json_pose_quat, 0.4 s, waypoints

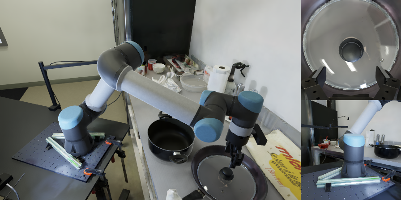R 355 -659 146, 0 0 -100, -81 -59 0, 72. Camera -227 -762 746, 61 58 -54, 69 -72 0
{"arm": {"position": [0.355, -0.659, 0.146], "rotation": [0.001, 0.892, -0.453, 0.000], "gripper": 0.072}}

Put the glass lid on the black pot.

{"arm": {"position": [0.362, -0.670, 0.142], "rotation": [0.001, 0.897, -0.442, 0.000], "gripper": 0.073}}
